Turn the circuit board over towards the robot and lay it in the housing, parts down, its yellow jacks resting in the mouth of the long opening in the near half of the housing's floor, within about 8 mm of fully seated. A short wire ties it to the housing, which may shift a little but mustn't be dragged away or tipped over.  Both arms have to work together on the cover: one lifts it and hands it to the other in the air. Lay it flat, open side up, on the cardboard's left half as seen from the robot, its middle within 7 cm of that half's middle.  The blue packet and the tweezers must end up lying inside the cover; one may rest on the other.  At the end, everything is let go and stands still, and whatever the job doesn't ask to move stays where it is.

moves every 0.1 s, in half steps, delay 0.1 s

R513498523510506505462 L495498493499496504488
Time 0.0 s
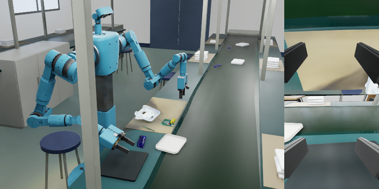C520 R486703591587539469466501406073e351684638 L575700778501600497465497406072e526675803

R527500546522514509462 L490500495502490510488
R545494573534522511474 L486498490504484516494
R552496590540526517490e632544554 L484498485503482520500
R563486605546528515495e660536555 L482496479501480521500
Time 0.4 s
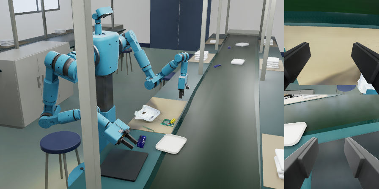C520 R493703606577555468451518415037e369689649 L572699774491600497474495404062e527673798

R568486605547530517500 L480496480502478523500
R565490609547530519500 L480496480502480523500
R570484611548528517500e671494521 L479496478504480522500
R570484613549530518500e669498456 L479494476504478522500e513482483
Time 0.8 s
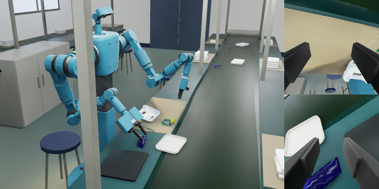C520 R506701628560576476429537440035e403691660 L568698769475597496490493401061e529669790

R570484605543528519500 L479494478502478523500e514482491
R568490607545528518500 L477494477502480523500
R567494608545528520500e629464451 L473494472504480522500
R564500602545528520500e613462453 L468492465503480520500
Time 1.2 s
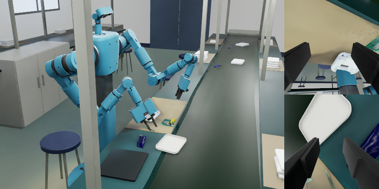C520 R520700652544590494413541473035e433687652 L562696762460591492506494400061e531665784

R564506600545528520500 L464490458501482521500
R561508605545528520500 L464492460503484520500e497496486
R563508609545528520500e572458470 L464492460502484518500e497498492
R561510605545528520500e564460471 L473494472503486514500
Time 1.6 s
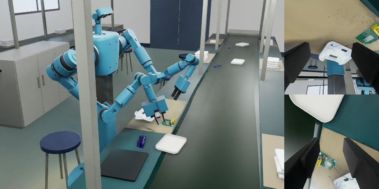C520 R534703675532593519405531507035e451679645 L555694752449585487519497402061e529663778

R562512601545528520500 L479496476502490512500
R556510597543526519500 L490500489500494506500
R552508596541526519500e543466483 L496502501e508508529
R543506578533520516500e534470483 L500504506e514510540
